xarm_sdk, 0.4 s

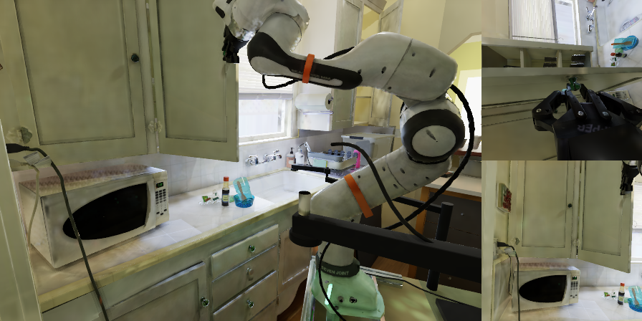R 388 -3 721, 64 -72 -24, -18 17 -97, 30. Camera 8 795 549, 37 -90 -21, -93 -38 0
arm.set_servo_cartesian([387.9, -2.8, 720.8, -104.0, -1.2, -138.1])
arm.set_gripper_position(289)

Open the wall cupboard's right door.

arm.set_servo_cartesian([390.0, 13.8, 723.6, -103.0, -0.1, -142.8])
arm.set_gripper_position(0)
